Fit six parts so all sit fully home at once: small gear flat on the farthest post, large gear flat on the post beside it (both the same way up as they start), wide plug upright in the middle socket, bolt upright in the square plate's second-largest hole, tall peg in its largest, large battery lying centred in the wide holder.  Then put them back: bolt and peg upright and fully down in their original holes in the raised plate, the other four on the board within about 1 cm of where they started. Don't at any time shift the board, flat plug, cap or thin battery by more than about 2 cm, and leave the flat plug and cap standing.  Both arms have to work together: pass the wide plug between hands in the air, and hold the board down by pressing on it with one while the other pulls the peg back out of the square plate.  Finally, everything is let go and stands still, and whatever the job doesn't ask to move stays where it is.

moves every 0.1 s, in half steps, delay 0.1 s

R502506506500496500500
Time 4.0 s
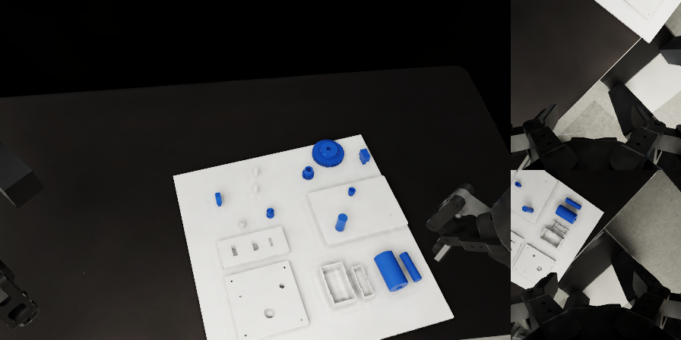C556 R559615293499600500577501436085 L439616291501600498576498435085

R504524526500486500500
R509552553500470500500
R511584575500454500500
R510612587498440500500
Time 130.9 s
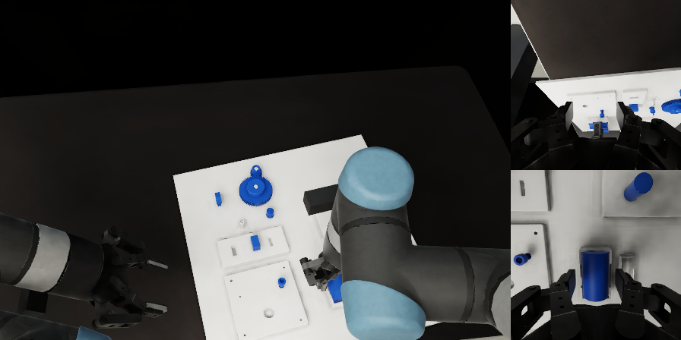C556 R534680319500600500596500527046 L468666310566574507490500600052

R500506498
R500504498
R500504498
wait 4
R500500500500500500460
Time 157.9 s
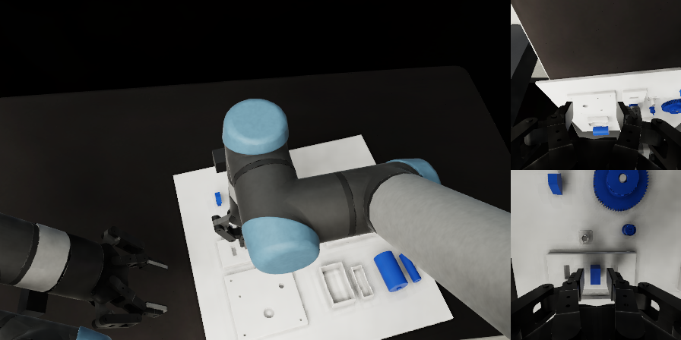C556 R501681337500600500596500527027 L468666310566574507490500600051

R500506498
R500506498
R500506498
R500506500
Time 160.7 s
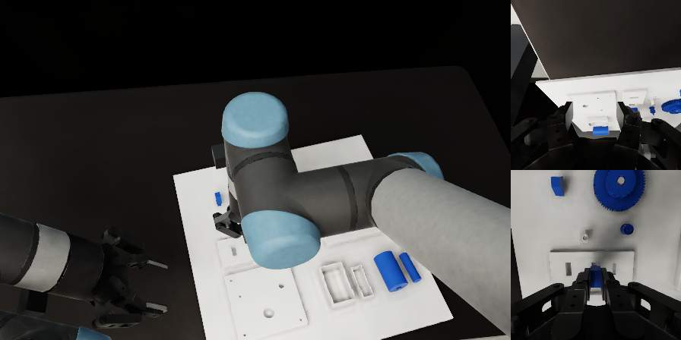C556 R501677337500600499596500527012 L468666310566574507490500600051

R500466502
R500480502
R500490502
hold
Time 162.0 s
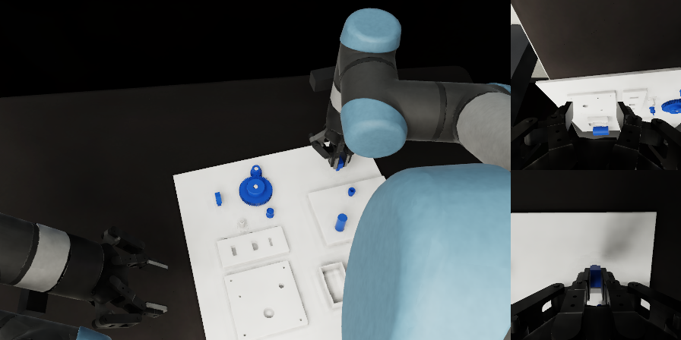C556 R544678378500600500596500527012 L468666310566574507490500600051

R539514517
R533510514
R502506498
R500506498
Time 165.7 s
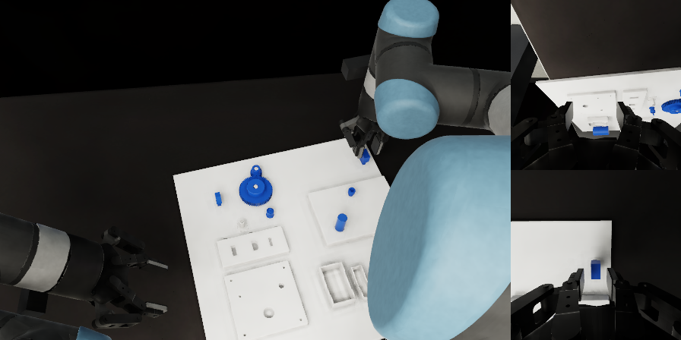C556 R553677382500600499596500527028 L468666310566574507490500600051

R500492502
R500492502
R500494502
R500496502
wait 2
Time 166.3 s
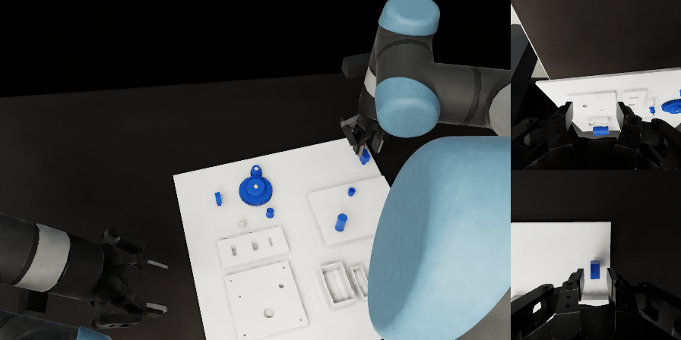C556 R553677383500600499596500527028 L468666310566574507490500600051

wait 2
R470500500
R392504497
R297508484
R238514466
R243516451
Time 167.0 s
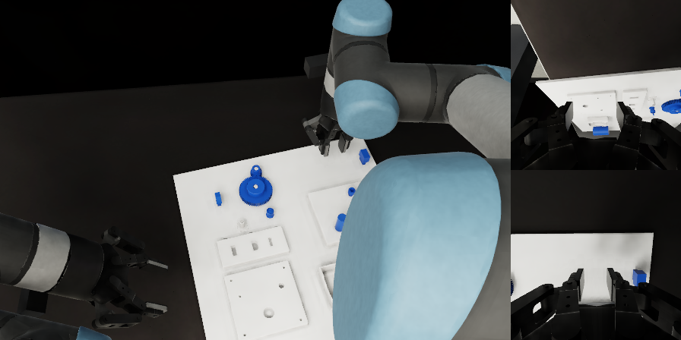C556 R531677381500600500596500527028 L468666310566574507490500600051

R315516456
R410512474
R477510490
R500508498
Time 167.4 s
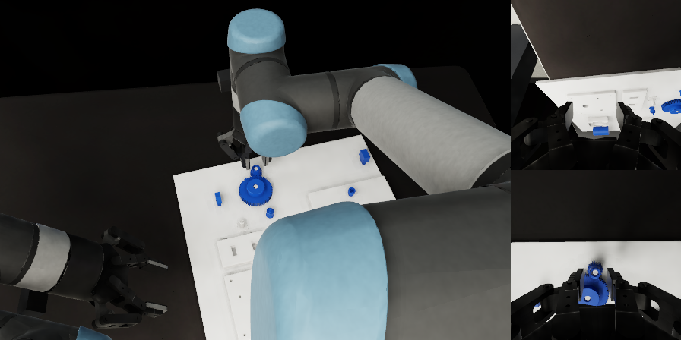C556 R502678375500600500596500527028 L468666310566574507490500600051

R500508498
R500508498
R500508498
R500508498
R500506498
R500504498
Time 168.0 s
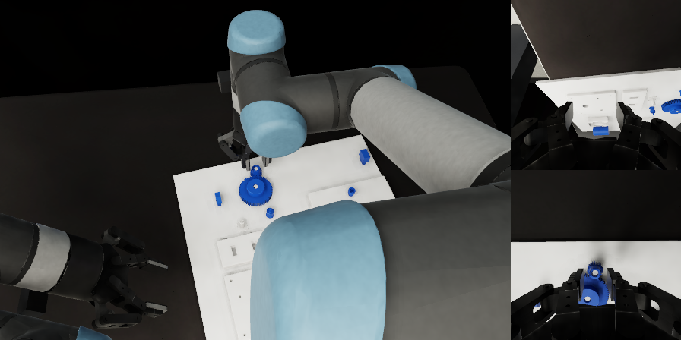C556 R502678375500600500596500527028 L468666310566574507490500600051

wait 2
R500504500
R500506500
R500508500
R500506500
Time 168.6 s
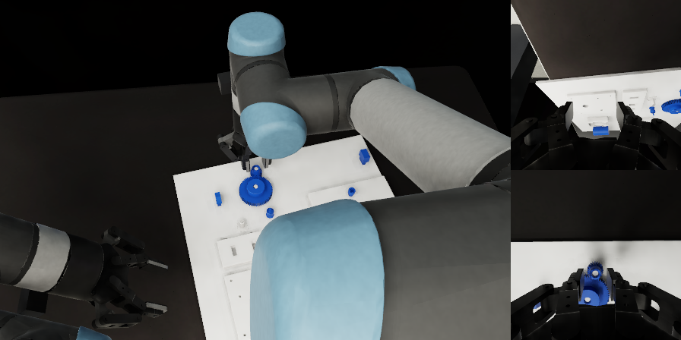C556 R502679375500600499596500527028 L468666310566574507490500600051

R500506500
R500506498
R500506498
R500506500
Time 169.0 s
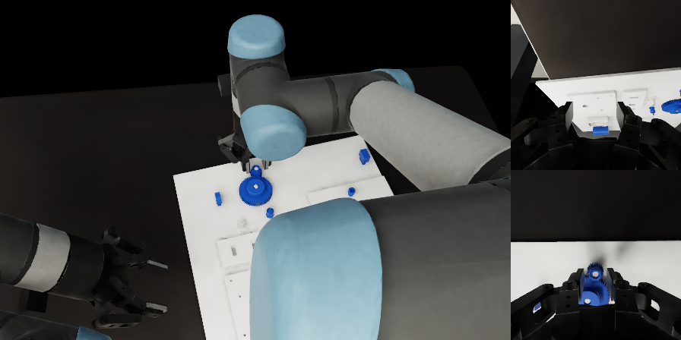C556 R502680375500600499596500527028 L468666310566574507490500600051

R500506500
R500506500
R500504500
hold
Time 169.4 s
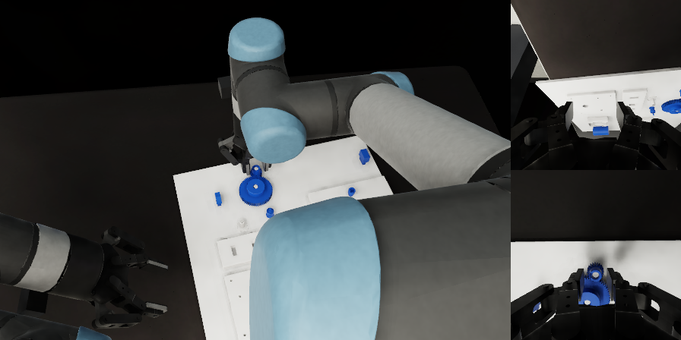C556 R502681374500600499596500527028 L468666310566574507490500600051

R500504502
R500506500
R500506500
hold
hold
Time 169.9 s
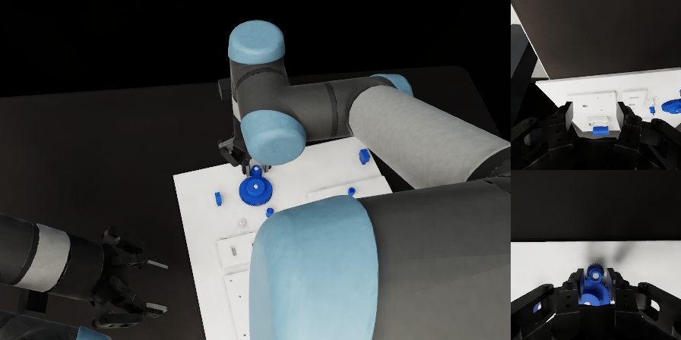C556 R502682374500600499596500527028 L468666310566574507490500600051

hold
hold
R500500502500500500472
R500500502500500500472
R500500500500500500473
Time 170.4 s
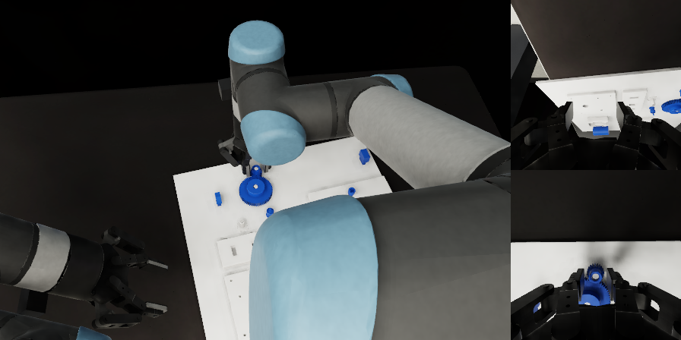C556 R502682375500600499596500527021 L468666310566574507490500600051

R500500500500500500486
R500500500500500500486
R500500500500500500486
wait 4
R500494500
R500488502
R500480502
R500472504
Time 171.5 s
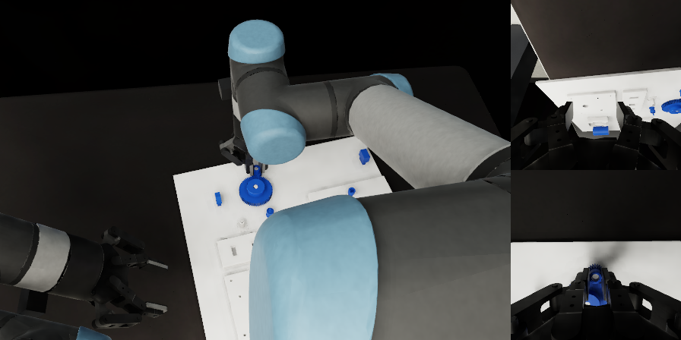C556 R502682375500600499596500527014 L468666310566574507490500600051

R500466502
R500464504
R500464504
R500464504
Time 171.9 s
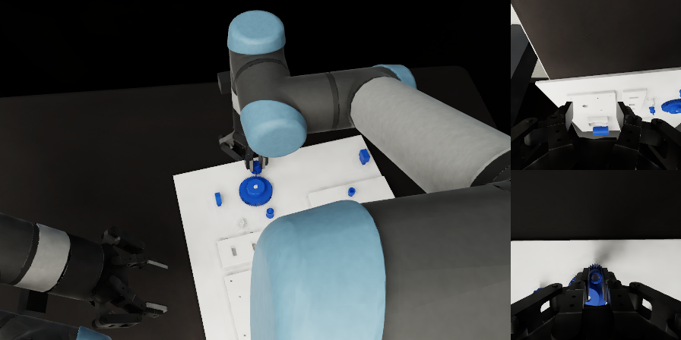C556 R502678374500600499596500527014 L468666310566574507490500600051

R500474502
R500482504
R500488504
R500490504
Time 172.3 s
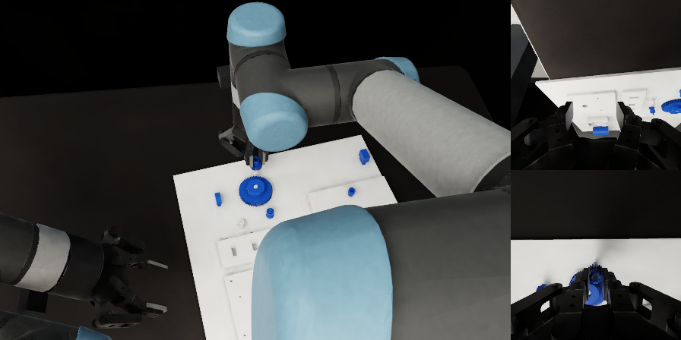C556 R502675375500600499596500527014 L468666310566574507490500600051

R500490502
R500492502
R500494502
hold
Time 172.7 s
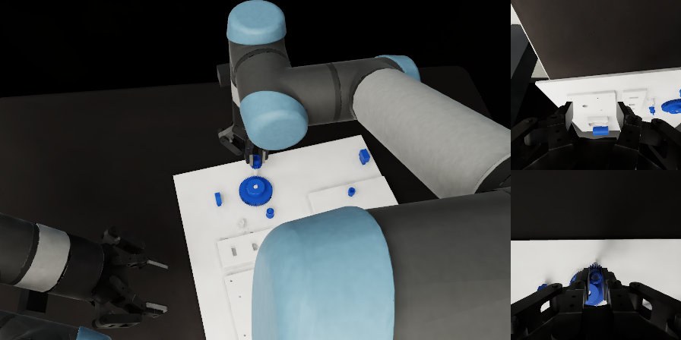C556 R502674375500600499596500527014 L468666310566574507490500600051

hold
R552512501
R646540498
R687552492
R625536490
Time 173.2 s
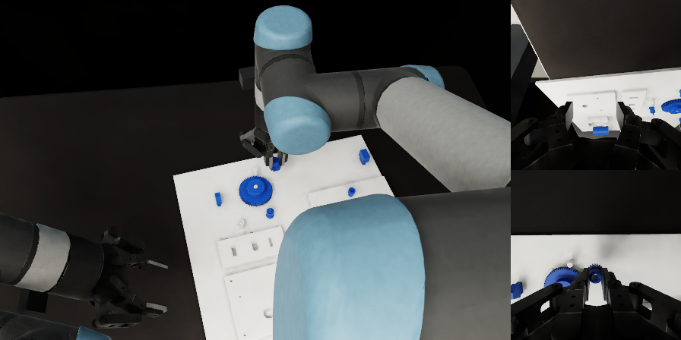C556 R516678375500600499596500527014 L468666310566574507490500600051

R538510497
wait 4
R500504498
R500506498
R502508498
R502508498
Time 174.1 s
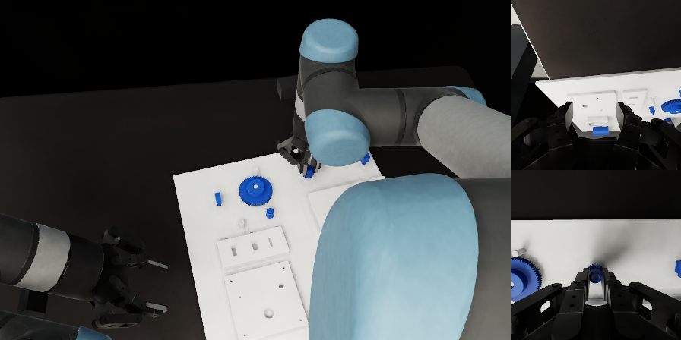C556 R526681374500600500596500527014 L468666310566574507490500600051

R500508498
R500508498
R500508498500500500516
R500508498500500500516
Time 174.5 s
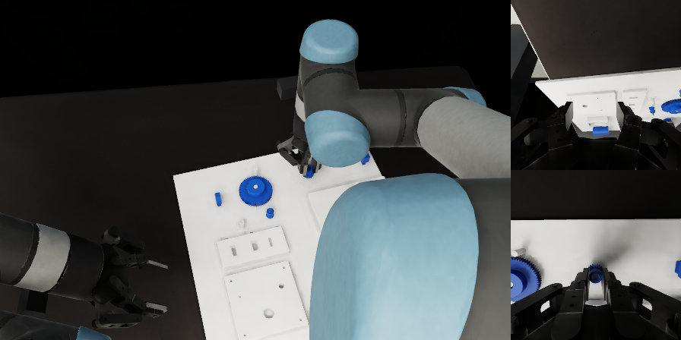C556 R526681374500600500596500527014 L468666310566574507490500600051

R500506498500500500516
R500504498498500500510
hold
hold
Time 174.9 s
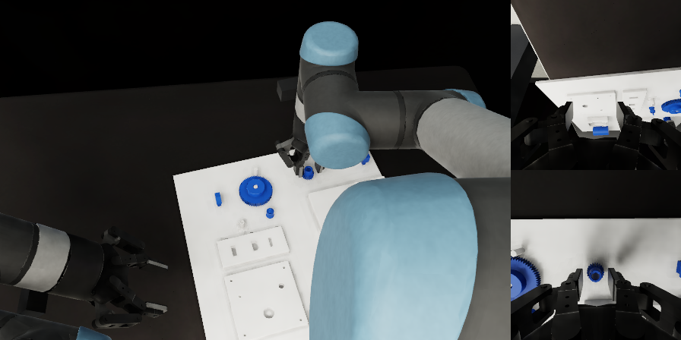C556 R526682374500600500596500527030 L468666310566574507490500600051

hold
hold
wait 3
R500492500500500500514
R500486500500500500514
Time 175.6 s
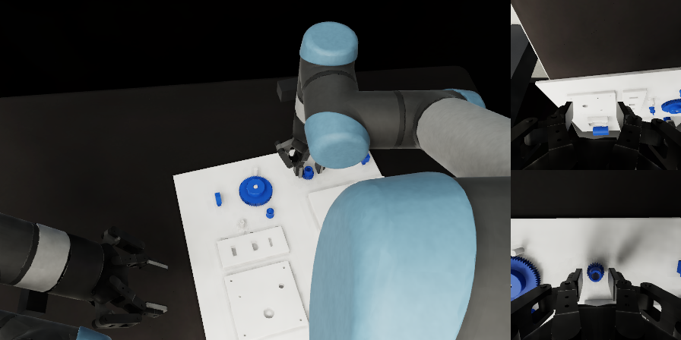C556 R526682374500600499596500527031 L468666310566574507490500600051

R500478500500500500517
R500474502502500500505
R500478502
R500486504
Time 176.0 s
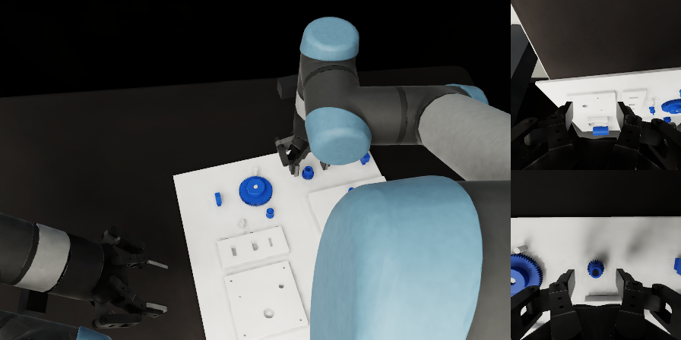C556 R526680373500600499596500527048 L468666310566574507490500600051

R500492502
R500494502
R500494502
R500494502
R500494500
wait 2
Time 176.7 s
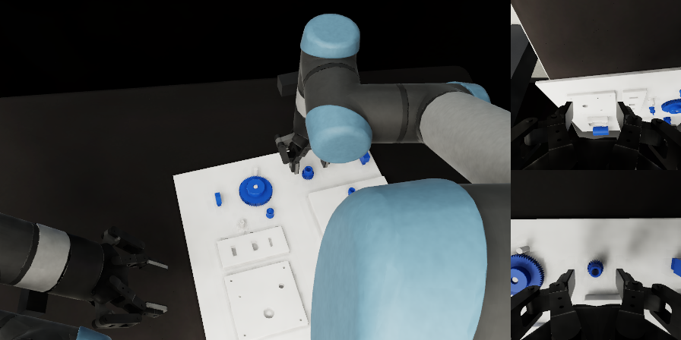C556 R526678374500600500596500527048 L468666310566574507490500600051

hold
hold
R449502485
R353504450
R314506431
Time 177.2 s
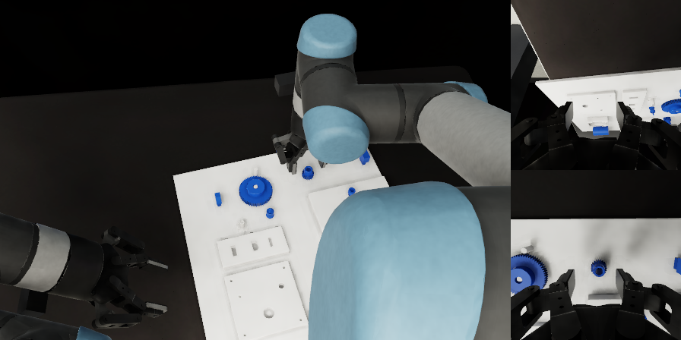C556 R521678372500600500596500527048 L468666310566574507490500600051

R373502449
R461500483
R498500500
hold
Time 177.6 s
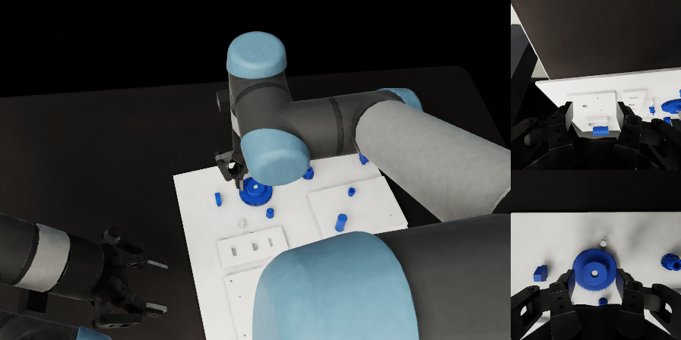C556 R502679365500600500596500527048 L468666310566574507490500600051

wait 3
R500504500
R500506500
R500508498
R500510498
R500512496
R498512498
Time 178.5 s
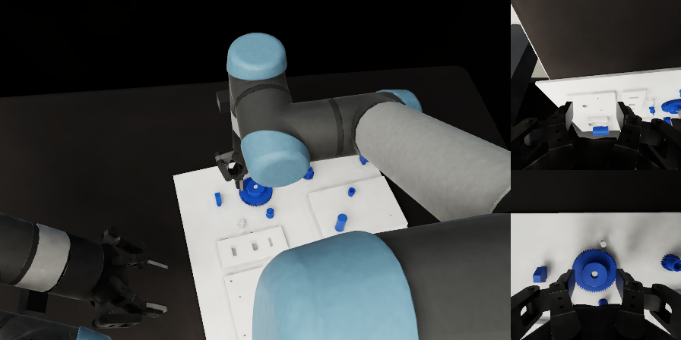C556 R502679365500600500596500527048 L468666310566574507490500600051

R498510496
R500510498
R500510498
R500512498
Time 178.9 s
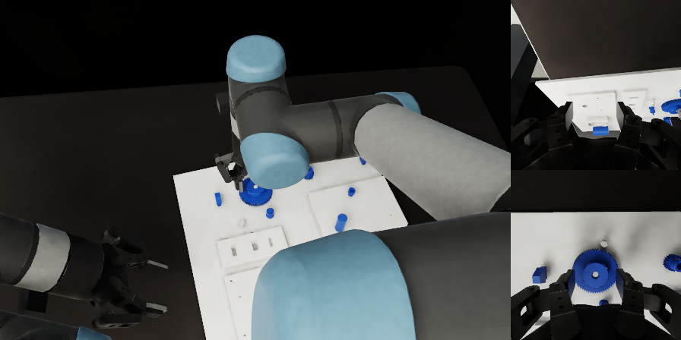C556 R501680365500600500596500527048 L468666310566574507490500600051

R500512498
R500510498
R500510498
R500512498
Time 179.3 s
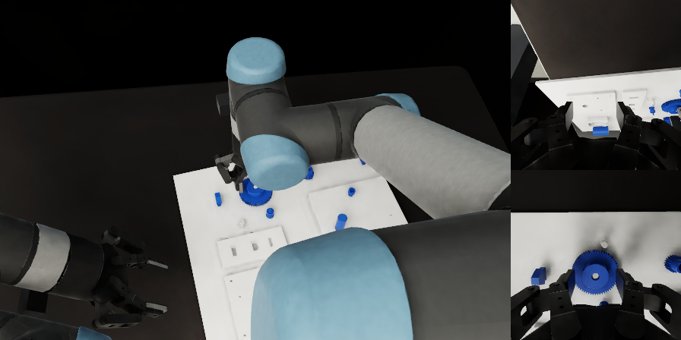C556 R501681365500600501596500527048 L468666310566574507490500600051

R500512498
R500510498
R500508496
R500508496
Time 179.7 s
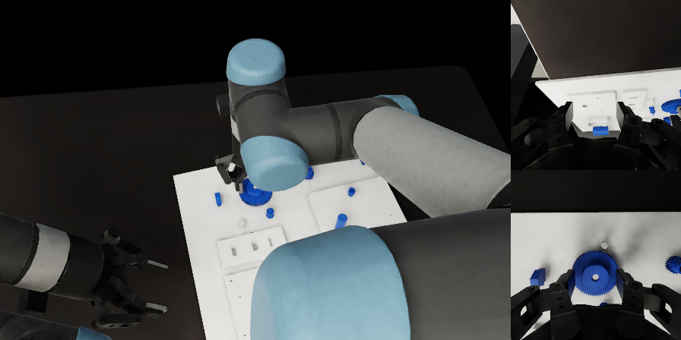C556 R501682365500600501596500527048 L468666310566574507490500600051

R500506498
hold
hold
hold
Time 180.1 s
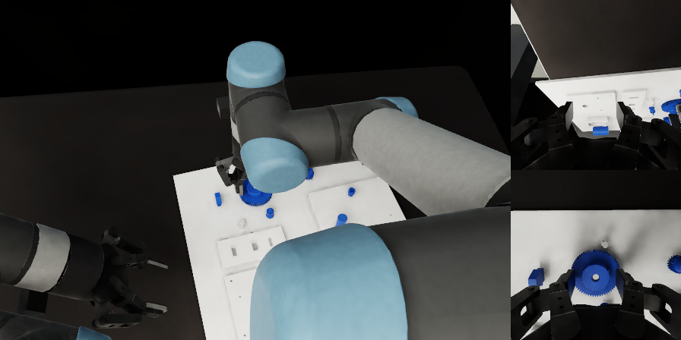C556 R501682365500600500596500527048 L468666310566574507490500600051

hold
R500500500498500500460
R500500500498500500460
R500500500498500500460
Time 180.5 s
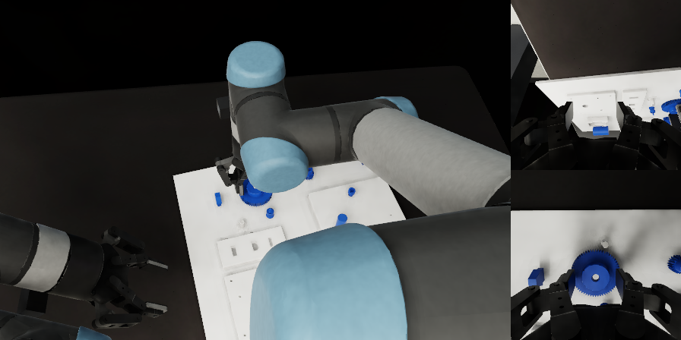C556 R501683365500600499596500527040 L468666310566574507490500600051

R500500500500500500467
R500498500500500500469
R500498500500500500469
R502498500500500500469
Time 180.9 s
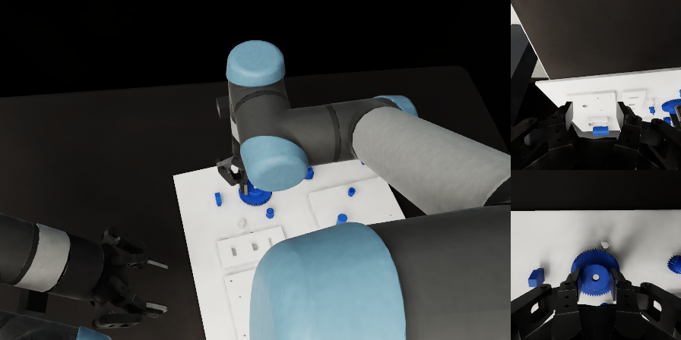C556 R501682365500600499596500527031 L468666310566574507490500600051

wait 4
R500492500
R500486502
R500478502
R500474504
R500472502
R500474502
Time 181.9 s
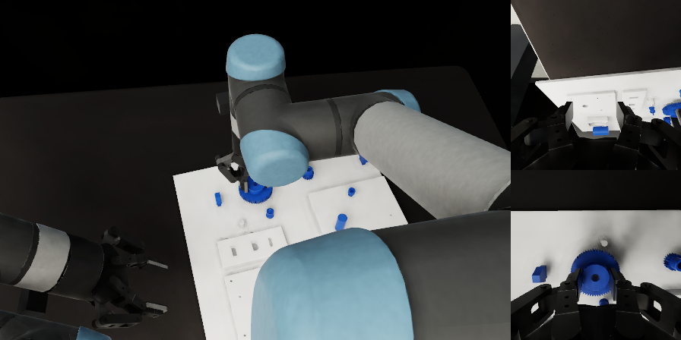C556 R501680365500600499596500527031 L468666310566574507490500600051

R500474502
R500474504
R500480504
R500488504
